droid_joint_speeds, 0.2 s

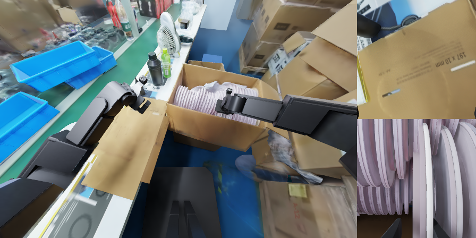R joints -52 38 84 -91 -101 -65 21, 586 -245 23, 41 -11 -91, -28 -96 -1, 24. L joints 21 -34 -27 110 23 -5 -82, 555 223 151, 55 -2 -84, -52 -79 -32, 99. Torso joints 40. Base. Camera 218 25 543, 50 0 -87, 0 -100 0

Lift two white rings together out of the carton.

[0.03, -0.04, 0.00, 0.08, 0.01, 0.04, -0.02, 0.77, 0.00, 0.00, 0.00, 0.00, 0.00, 0.00, 0.00, 0.01, 0.000, 0.000, 0.000, 0.00]
